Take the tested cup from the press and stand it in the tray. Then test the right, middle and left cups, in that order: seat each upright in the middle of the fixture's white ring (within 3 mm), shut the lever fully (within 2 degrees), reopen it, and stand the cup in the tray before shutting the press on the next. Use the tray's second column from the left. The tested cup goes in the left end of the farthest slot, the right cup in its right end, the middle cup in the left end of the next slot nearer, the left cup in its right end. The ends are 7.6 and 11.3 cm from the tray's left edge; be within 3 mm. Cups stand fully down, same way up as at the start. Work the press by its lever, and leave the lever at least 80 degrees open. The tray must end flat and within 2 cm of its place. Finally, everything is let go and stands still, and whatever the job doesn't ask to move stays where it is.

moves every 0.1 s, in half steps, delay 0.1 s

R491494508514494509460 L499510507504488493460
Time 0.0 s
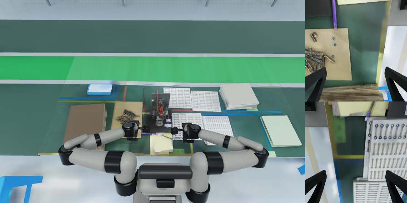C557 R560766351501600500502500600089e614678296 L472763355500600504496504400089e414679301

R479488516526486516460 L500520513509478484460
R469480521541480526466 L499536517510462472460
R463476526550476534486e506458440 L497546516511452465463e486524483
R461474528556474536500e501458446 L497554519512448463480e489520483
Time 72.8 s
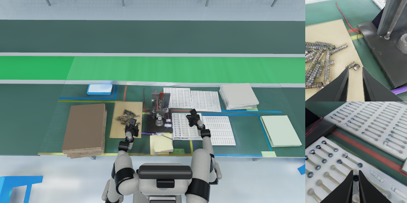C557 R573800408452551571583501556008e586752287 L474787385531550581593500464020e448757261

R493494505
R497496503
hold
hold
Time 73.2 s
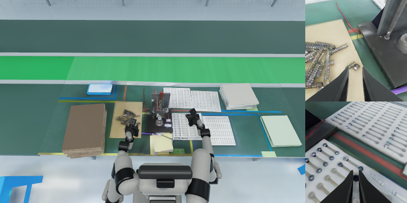C557 R572799409451551571582500557008e586752288 L474787385531550581593500464020e448757261

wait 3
R497506503
R496514507
R495516509
R498512509
R499506507
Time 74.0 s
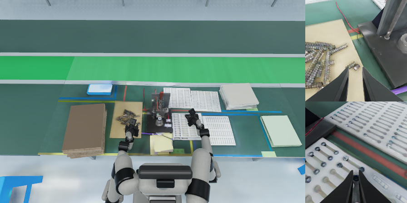C557 R571802410451551571582500557008e585752289 L474787385531550581593500464020e448757261

R499504504
hold
hold
hold
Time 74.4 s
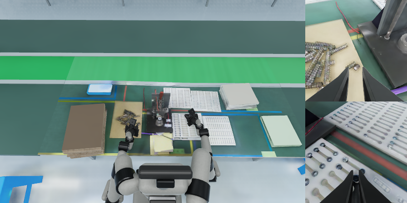C557 R571802411451550571582500557008e584752290 L474787385531550581593500464020e448757261

hold
R503500500501500498514
R503500500501500498514
R503502500498502499510
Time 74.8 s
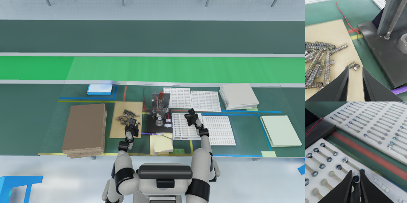C557 R571802411451550571582500557020e584752290 L474787385531550581593500464020e448757261

hold
hold
hold
hold
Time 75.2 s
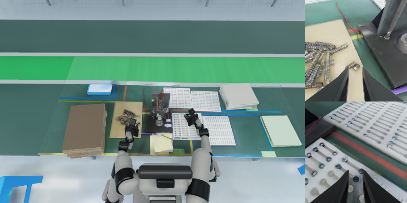C557 R571802411451551571582500557020e584752290 L474787385531550581593500464020e448757261

hold
R502482494
R506462490
R513444482
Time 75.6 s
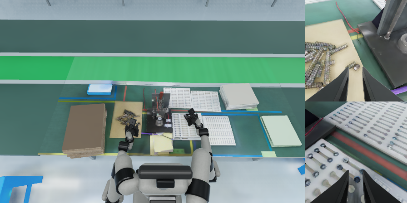C557 R570799411451551571582500557020e585752288 L474787385531550581593500464020e448757261

R526444472
R518462473
R508476481
R500490487
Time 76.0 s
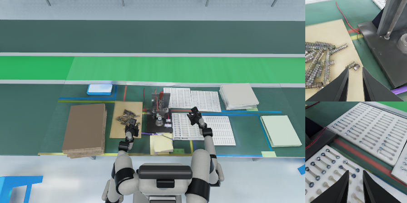C557 R574790407453551572583499555020e588752284 L474787385531550581593500464020e448757261

R500494494
R498498496
R498498496
R498498496
R497498497
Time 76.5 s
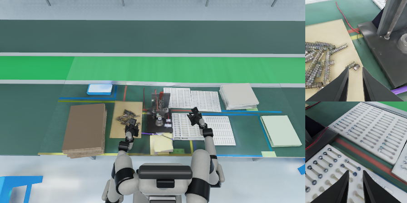C557 R574790406452551572583499556020e589752283 L474787385531550581593500464020e448757261

hold
hold
hold
hold
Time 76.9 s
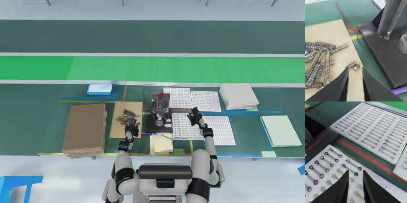C557 R574790406452551571583500556020e589752283 L474787385531550581593500464020e448757261

hold
hold
hold
hold
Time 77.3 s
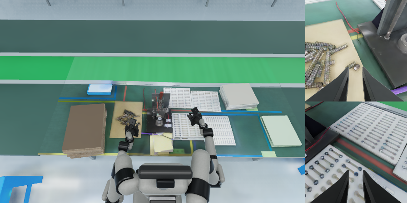C557 R574790406452551571583500556020e589752283 L474787385531550581593500464020e448757261

hold
hold
hold
hold
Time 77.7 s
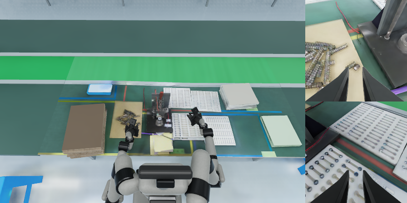C557 R574790406452551571583500556020e589752283 L474787385531550581593500464020e448757261

done
